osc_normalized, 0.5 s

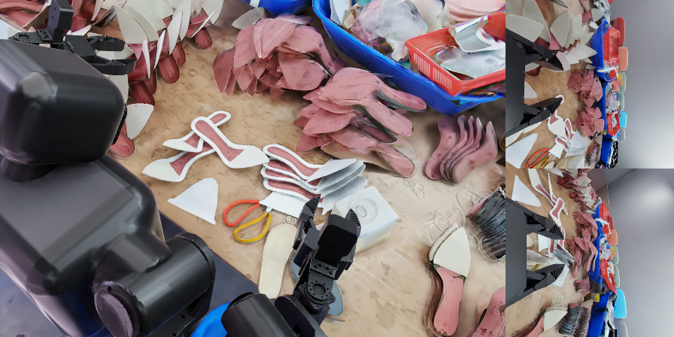R 343 -299 254, 86 37 -34, 34 -93 -15, 58. L 375 304 252, 85 -27 -44, -30 -95 1, 65. Camera -70 -452 1038, 41 35 -84, 64 -77 0

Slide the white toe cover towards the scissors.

[-0.267, 0.295, -0.196, 0.334, 0.346, 0.190, 0.36, 0.113, -0.285, -0.141, 0.187, 0.481, -0.099, -0.29]
